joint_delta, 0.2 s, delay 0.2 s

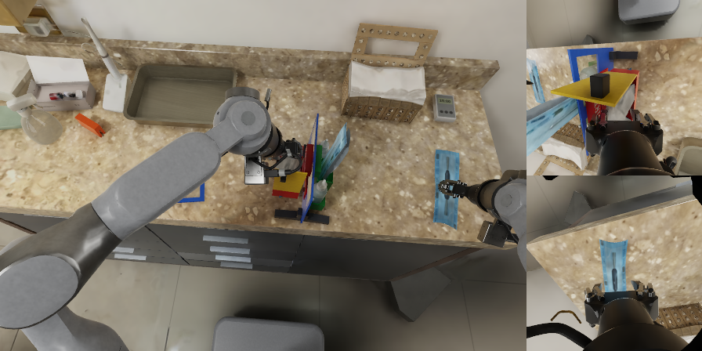R joints -73 -52 26 94 -28 40 -11, 548 -449 45, 49 -10 -86, 19 98 0, 70. L joints -78 -68 93 -80 -20 -39 53, 569 -9 117, 32 -31 -90, 4 95 -31, 50. Camera 176 24 821, 43 3 -90, 8 -100 0

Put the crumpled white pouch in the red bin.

R483480480497504478528501 L516508479497506505512515
